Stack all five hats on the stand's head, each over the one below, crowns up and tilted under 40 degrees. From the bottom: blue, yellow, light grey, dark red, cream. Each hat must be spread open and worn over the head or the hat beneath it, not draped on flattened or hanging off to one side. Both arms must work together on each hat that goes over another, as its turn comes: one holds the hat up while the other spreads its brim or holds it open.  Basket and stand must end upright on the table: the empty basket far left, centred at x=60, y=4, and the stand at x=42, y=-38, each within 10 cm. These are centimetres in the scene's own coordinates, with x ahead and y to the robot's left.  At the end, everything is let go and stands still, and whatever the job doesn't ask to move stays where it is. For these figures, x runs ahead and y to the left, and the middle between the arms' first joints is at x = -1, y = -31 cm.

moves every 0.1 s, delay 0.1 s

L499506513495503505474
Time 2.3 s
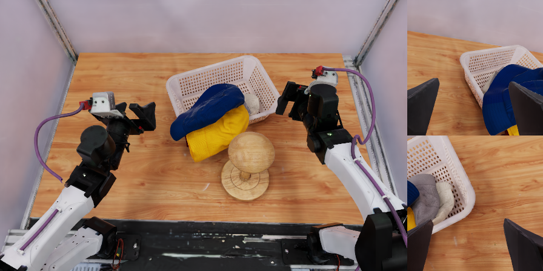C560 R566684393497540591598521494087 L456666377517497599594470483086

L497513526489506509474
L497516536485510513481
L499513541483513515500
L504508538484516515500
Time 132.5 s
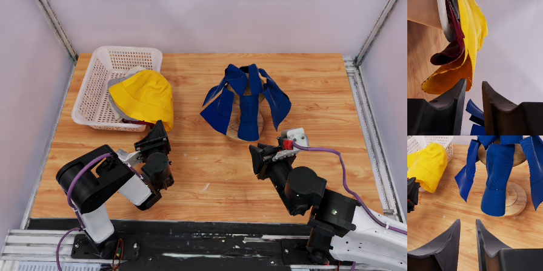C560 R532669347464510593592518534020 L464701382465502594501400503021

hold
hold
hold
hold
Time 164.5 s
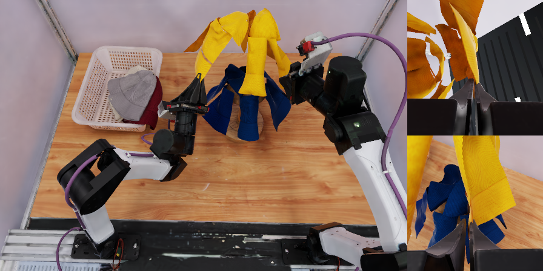C560 R548647383457528586589498545006 L499648385513457589423439482002

R494515487493495499495 L515516499498506507499
R495512489494496500494 L512512499498505505499
R496508492495497500494 L510508499499504504499
R497504495497498501494 L508506500499503504499
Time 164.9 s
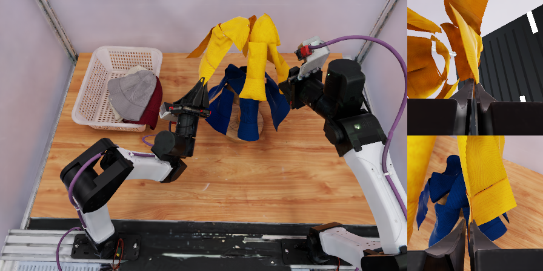C560 R548650380455532584588499547007 L501651385517458589424437485002

R497502498 L507506501499502504499
R497499499 L505504501499501503499
R498498500 L503503501
R498498501 L502502500
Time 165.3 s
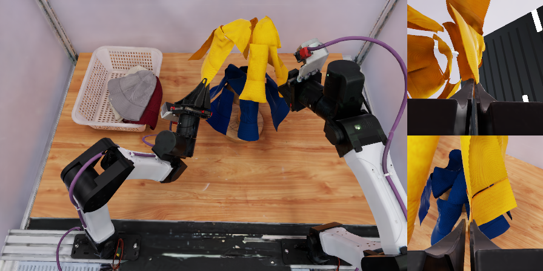C560 R548651379455534583588500548007 L502652385519459589425435486002

R498497501 L502502500
R498497501 L501502500
R499498501
R499497501
R499497501
R499498501
R499498501
R505506501502500499494 L507511500496498501499
R512515501504500498494 L513521500493497501499
R516524501505500497494 L517530501491495501499
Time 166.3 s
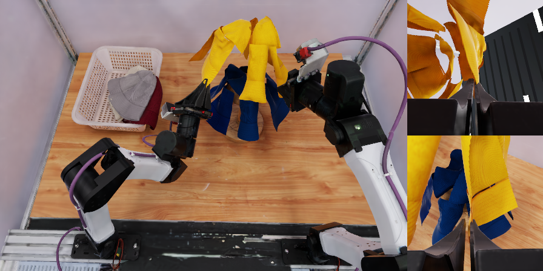C560 R547652379454534582587500549007 L504654384520460590425435488002

R517528500506499496494 L515534502490493501499
R512525502509499496494 L508532505490490501499
R507523503510498496494 L500528507491488500499
R503521503511498497494 L495526509492487501499
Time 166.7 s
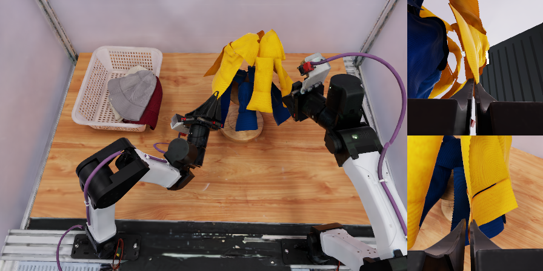C560 R552662379456535583588499547007 L510664383522469592428431493002

R502518504510498497494 L491525511492487501499
R500514504510497497494 L488521511493487501499
R500505504510497497493 L488513510495488500499
R500504503509497498493 L489512509495489501499
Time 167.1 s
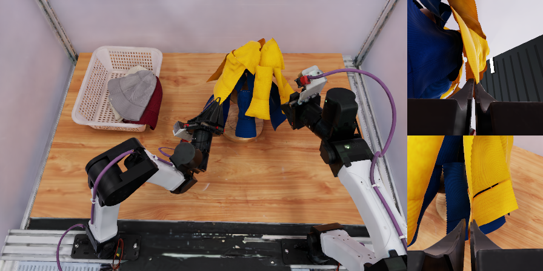C560 R553671379456532584588497547007 L511672384517475595430429494002

R500504502508497498493 L491512507495490501499
R500505501508497498493 L492511507496491501499
R499506501507498497493 L493513506496492502499
R499507501506498497493 L494513506496492502499
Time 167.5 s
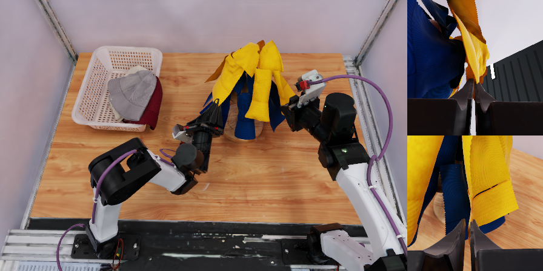C560 R553673379456529585588496547008 L510675384514477596431428493002

R499508501506498497493 L494513506496493502499
R499509501505498497493 L495513505496493502499
R499507500505498497493 L495510505496494502499
R500505500504498497493 L495508504497494502499
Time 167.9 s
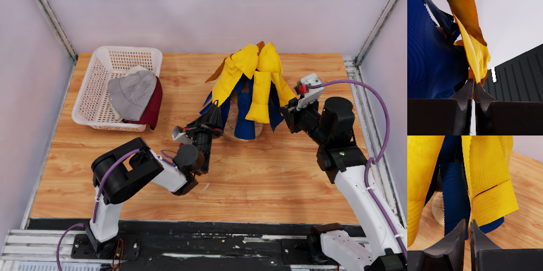C560 R553675380456527586588495547008 L509677385512479597432427492002

R500503500504498498493 L496506504497495502499
R499501500504498498493 L496506504497495502499
R499502500503498498493 L497506504497495502499
R500501500503498497493 L497506504497495502499
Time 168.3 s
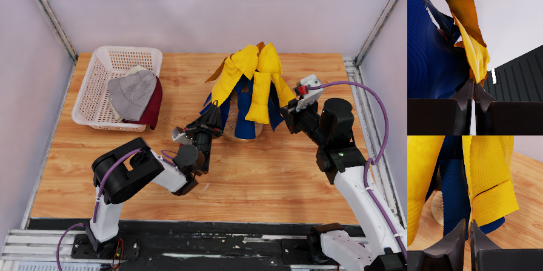C560 R553675380456526586588494547008 L509677385511479597432427492002

R500501500503498498493 L497505504498496502499
R499500500502499498493 L498504504498497501499
R499500499 L499503503
L500502503
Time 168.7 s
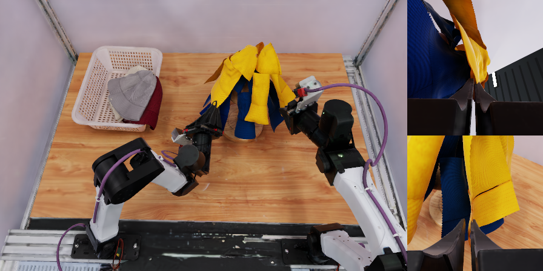C560 R553676380455525586587492548008 L508678385509481598432427492002

L500500502
L501498501
L502497501
L502497500
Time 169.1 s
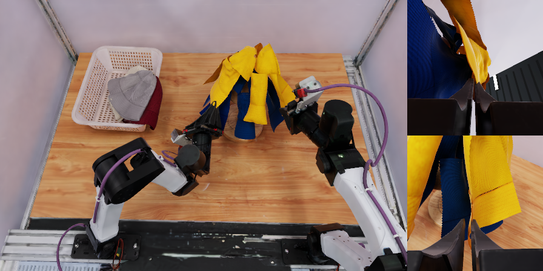C560 R553675380455525586587491548009 L508679386507482598433426491002

L501497500
L501498500
L501498500
L501498500
L501498500
L501498500
L501498500
L501498500
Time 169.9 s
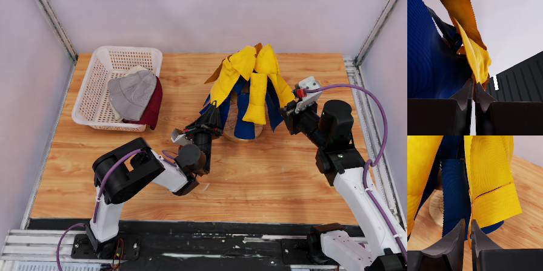C560 R553675380455525586587491549009 L508679386507482598433426491002

R499506497501502500492 L499503498500501502499
R496511494502503500492 L496508497499501503499
R495516493503504500492 L495513497498502505499
R496517494503505500491 L493517496497502506499
R499513498502504501491 L494517496497502506499
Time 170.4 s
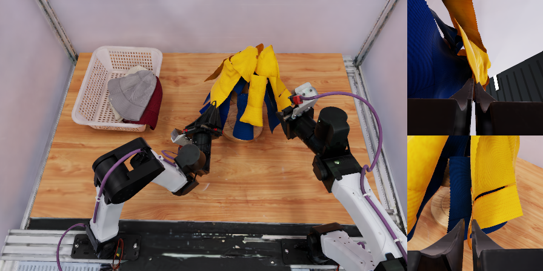C560 R551677377455522587587489548010 L508680386507482598434426492002

R500515499500504501491 L495518496497502506499
R501515500499504501491 L496519497497502506499
R501518499499504500491 L496521497497502507499
R502516500498503500491 L498520496497502507499
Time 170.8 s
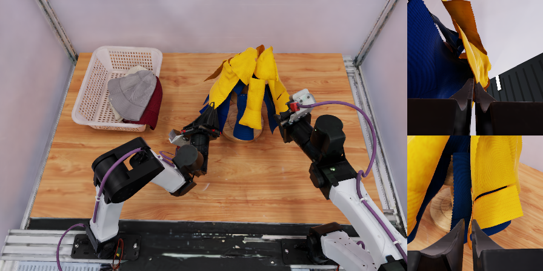C560 R550679377456518588588487546010 L506681386508483598435425492002

R502518500498503500491 L498522496496503507499
R502519500497503500491 L499523496496503508499
R502522499497504500491 L499526497495503509499
R503522500496504500491 L499526497495503509499
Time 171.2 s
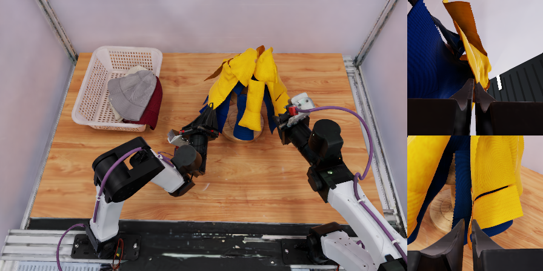C560 R549680377457515589588486545010 L506682386509483598435424492002

R504520500496504499491 L500525496495503508499
R504519500495503499491 L501524496495502508499
R504518500494503499491 L501524496495502508499
R504519500494503499491 L501523496495502508499
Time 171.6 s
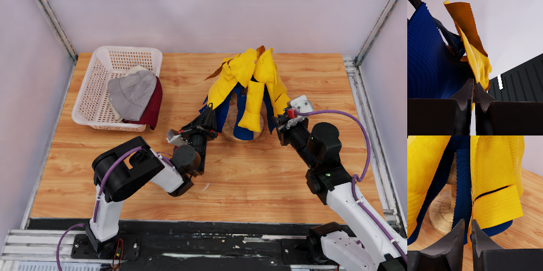C560 R549681376457514589588486545010 L505682387509483598435424493002

R504519500494503499491 L501523496495502508499
R505519500494503499491 L502522496495502507499
R505518500494503499491 L503518497496502506499
R505517501493503499491 L503515498497501506499
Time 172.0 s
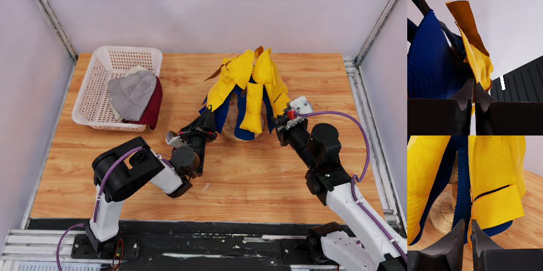C560 R549681376457513589588486545010 L505685386510484598437423494002

R505516501494503499491 L504513498497501505499
R505515501494503499491 L504511499498501505499
R505514500494503499491 L504510499498501505499
R506513500494503499491 L504510499498501504499
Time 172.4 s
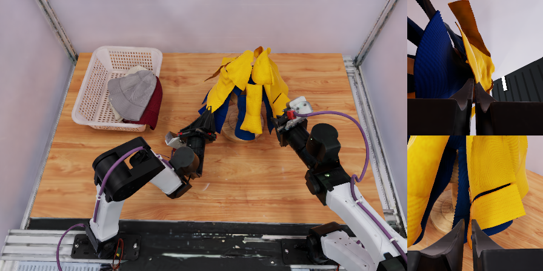C560 R548682376456514589588486545010 L505686386510485598437422495002

R505512500495503499491 L504509499498501504499
R505512500495503499491 L504509499498501504499
R505510500496503499491 L504509499498501504499
R505509499496503499491 L504509499498501504498
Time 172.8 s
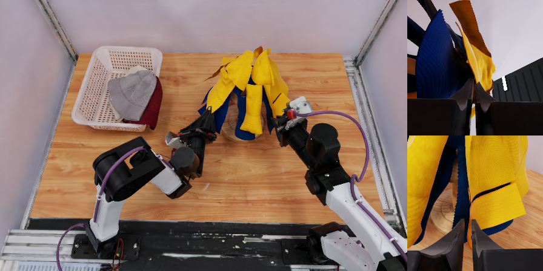C560 R549682376457514589588487545010 L505686386510485598437422495002

R505507500497503499491 L504509499498501504498
R504507499497502499491 L503508499498501504498
R503507499497501499491 L504508499498501504498
R502506499 L504508499498501504498
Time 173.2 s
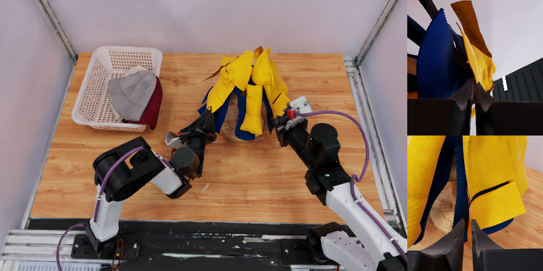C560 R549682376457515589589487544009 L505686386511485598438422495003

R502506499 L504508499498501504498
R502505499 L503508499498501504498
R502504499 L503508499498501504498
R502504499 L503508499498501504498
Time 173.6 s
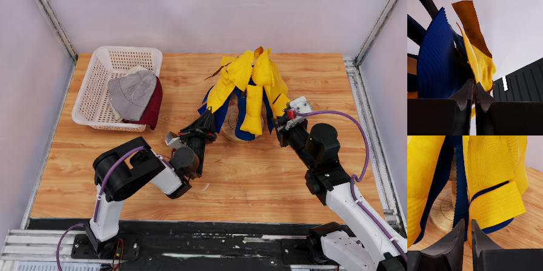C560 R549683376458515589589487544009 L505686386511485598438422495003

R501504499 L503508499498501504498
R500503499 L503508499498501504498
R500503499 L503508499498500504498
R500503499 L503508499498500504498
R501503500 L503508499498500504498
R500503500 L503508499498500504498
R500503500 L503508499498500504498
R500502499 L503508499498501504498
L503508499498500504498
R500501499500500500517 L503508499498500504518
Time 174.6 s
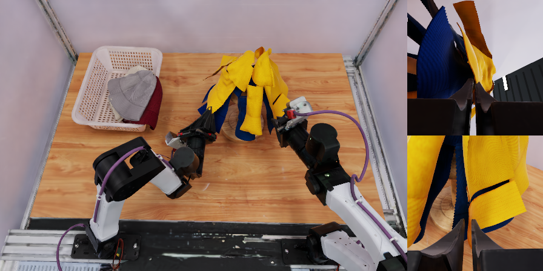C560 R549683376458516589589487544009 L505686386511485598438422495003

R499502499499500500517 L503508499498500504518
R499500500500500500515 L503504499499501502514
R497475508511499502500 L503470497507502489500
R497453515520500504500 L503449496512503481500
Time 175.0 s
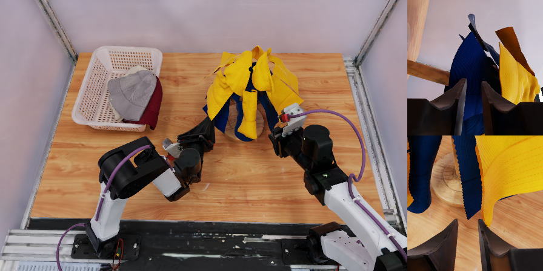C560 R550698372460536584589492546025 L504702387510501599456410506019

R496450517521499504500 L503447496512503480500
R495450516521499505500 L503449496512502480500
R496452516520499504500 L503453497512502482500
R495456515519500504500 L502464497510502485500
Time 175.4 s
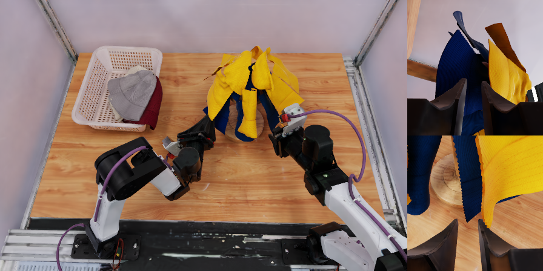C560 R550695372459533585589492545025 L505696387510496599450413502019

R496461514516500503500 L500476497507502489500
R497468511514500503500 L500484497505501492500
R498476509511500502500 L500489498504501495500
R499483506508500502500 L500492498503501497500
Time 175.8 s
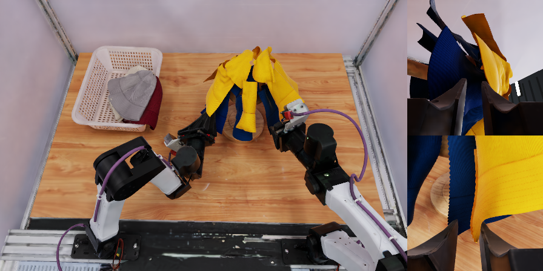C560 R550689375459524588589489545025 L505691387510491599444417498019

R499489504505500501500 L501496499
R500494502
R500498501
L501502500
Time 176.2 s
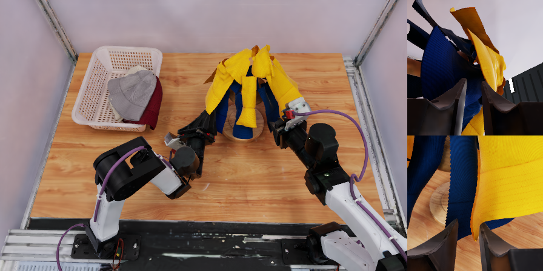C560 R549685376458518589589488544025 L505689386511488599441419497019

L500503500
R500502499 L500503500
R500502499 L501503500
R500502499 L501503500
R500502499 L500503500
R500502499 L500503500
R500502499 L500503500
R500502500 L500503500
R504501491 L499502492497500506500
R508499483 L498502484494501511500
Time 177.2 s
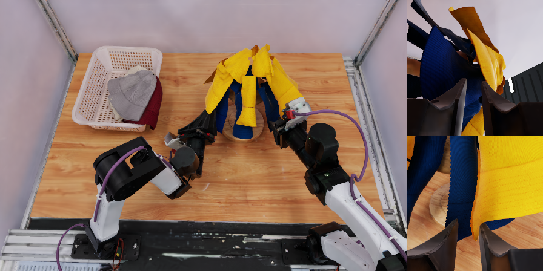C560 R549685376458518589589488544025 L505689386511488599441419497019

R510498477 L496502477492502515500
R511503477 L493504476492501516500
R510514480495500499500 L491511482492500516500
R507525486492500498500 L492519490492498514500
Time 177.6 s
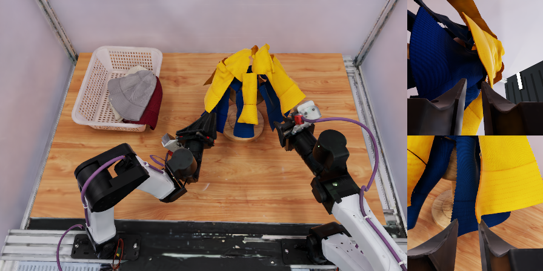C560 R552677371458511590589487543025 L505684380516492598447415501019

R506528488491499497500 L492523492492497514500
R505529489491499497500 L491520492493497512500
R506528488491499498500 L491517490493498512500
R505526487492499498500 L490514490494498511500
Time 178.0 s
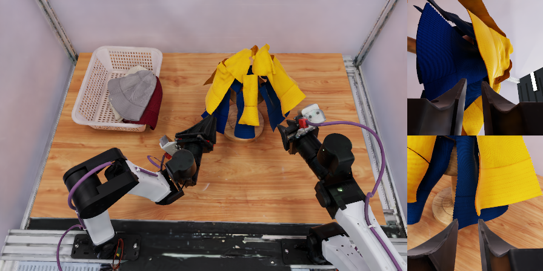C560 R553677368459512590589486543025 L506686377518498598455411507019

R505526487492499498500 L489513490494498510500
R505527488492499498500 L490515490495497511500
R504528492492500498500 L490517493495497510500
R502528495492500498500 L490517496496497508500
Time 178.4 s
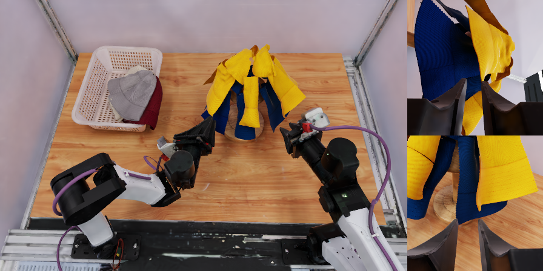C560 R554676365458511590589486543025 L506685374519501598459409509019

R501527497492500498500 L490518498496497507500
R501527498492500498500 L490517499497496506500
R501527498492500498500 L490516499497496505500
R501526498493500498500 L490514499497496505500
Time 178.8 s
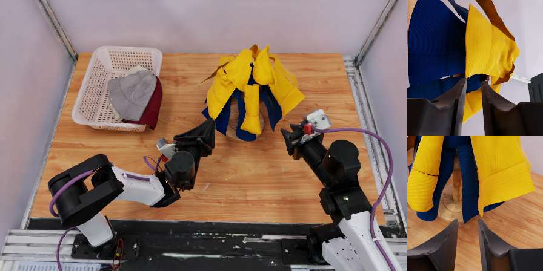C560 R555676364458512590589486543025 L505686374519503598461408510019

R501523498493500499500 L492513499498497504500
R500516499495500499500 L495508500499498503500
R500507500 L497503500
hold
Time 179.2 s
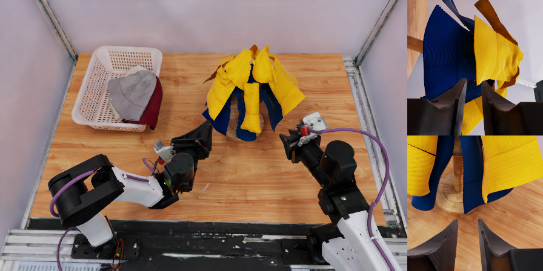C560 R555682363459518589589488544025 L503689374516505599465407511019

hold
hold
hold
hold
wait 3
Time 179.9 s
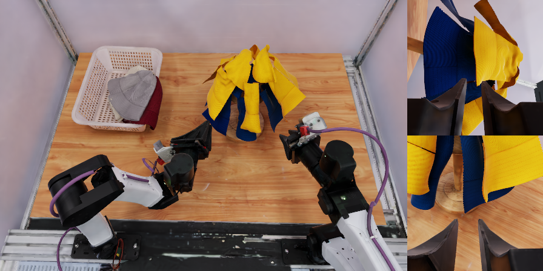C560 R555683364459518589589488544025 L503689374516505599465407510019

hold
hold
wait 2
R498489495497501507500 L496497497499502508505
R497480491494503514500 L492492494498503516505
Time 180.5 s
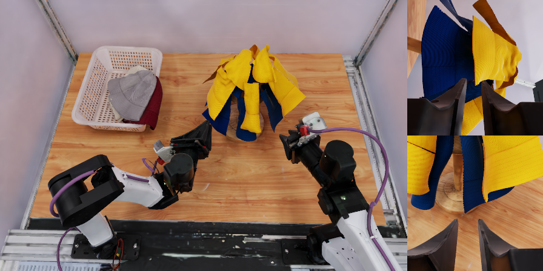C560 R555683364459518589589488544025 L503689374516505599465407510020

R496471486490505520500 L487487491498504523500
R495463484489506524500 L486482490498504527500
R494458483488507526500 L486490490496505531500
R494463482486507526500 L486500492494504534500
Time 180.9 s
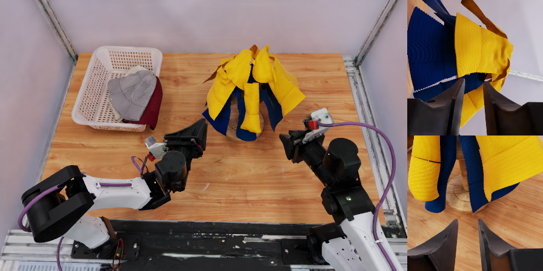C560 R554675360459518589591508541025 L499681370518506598482402510024

R494467481484507526500 L487500493494504535500
R495471481483508526500 L487494494495504534500
R495473482483508526500 L487488494496505533500
R495473484483509526500 L485487494496505532500
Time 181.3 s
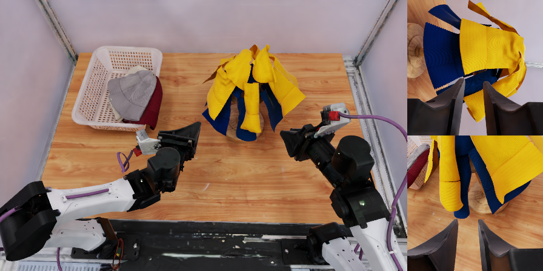C560 R552665355458519589588533534025 L495680367518515597512402513024

R494475487484509526500 L483488493496504533500
R494477490484510526500 L483488493496504533500
R493481493484511525500 L481490494496504533500
R493483495484511525500 L480491494496505532500
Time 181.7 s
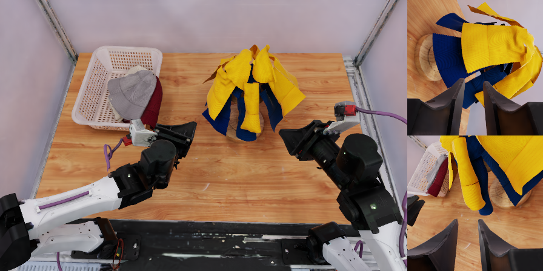C560 R550658352459521589579557523025 L491676364518522596539409514024

R493481496485512525500 L477494496496506532500
R494480497486513526500 L475495499496506531500
R494478497487513526500 L474496500496506531500
R495477498487513526500 L474496501497507530500
